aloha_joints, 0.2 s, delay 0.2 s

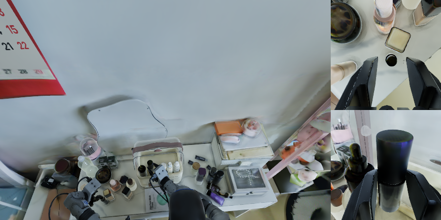R joints -51 3 41 -18 38 45 -39, 307 135 219, 78 60 -14, 61 -79 1, 30. L joints -19 94 -2 52 -25 0 -89, 208 412 157, 34 -32 -88, -69 -72 -1, 33. Camera -64 76 1107, 65 -4 -76, -7 -100 -1
[-0.328, 1.638, -0.032, 0.911, -0.442, 0.001, -1.547, 0.40, -0.896, 0.046, 0.710, -0.315, 0.662, 0.783, -0.681, 0.37]

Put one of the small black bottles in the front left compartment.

[-0.321, 1.643, -0.040, 0.917, -0.439, -0.008, -1.550, 0.39, -0.894, 0.049, 0.713, -0.319, 0.662, 0.781, -0.675, 0.00]
